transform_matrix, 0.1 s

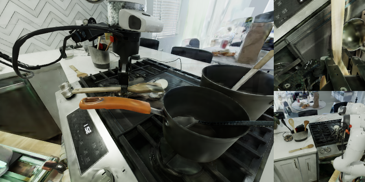R 242 -511 120, -4 12 -99, 97 25 -1, 23. Camera -50 -633 311, 80 22 -55, 24 -97 -3
matrix: -0.250 0.967 -0.039 0.242 0.960 0.253 0.119 -0.511 0.125 -0.007 -0.992 0.120; gripper: 0.023

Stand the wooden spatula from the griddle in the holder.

matrix: -0.241 0.970 -0.034 0.261 0.960 0.244 0.135 -0.496 0.139 0.000 -0.990 0.183; gripper: 0.000
